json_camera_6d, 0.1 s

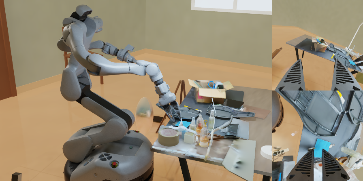R 245 170 1827, 45 88 15, 88 -40 -27, 28. L 79 -181 2290, 89 43 -15, -19 5 -98, 119. Base. Camera 824, 0 -94 -34
{"right": {"position": [0.245, 0.170, 1.827], "rotation": [0.175, -0.251, 0.952, 0.876, -0.402, -0.267], "gripper": 0.028}, "left": {"position": [0.079, -0.181, 2.290], "rotation": [0.417, -0.900, -0.123, -0.188, 0.047, -0.981], "gripper": 0.119}, "base": [0.000, 0.000, 0.000]}

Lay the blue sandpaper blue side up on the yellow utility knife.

{"right": {"position": [0.245, 0.167, 1.828], "rotation": [0.167, -0.258, 0.952, 0.898, -0.358, -0.255], "gripper": 0.035}, "left": {"position": [0.079, -0.181, 2.290], "rotation": [0.417, -0.901, -0.123, -0.188, 0.047, -0.981], "gripper": 0.119}, "base": [0.000, 0.000, 0.000]}
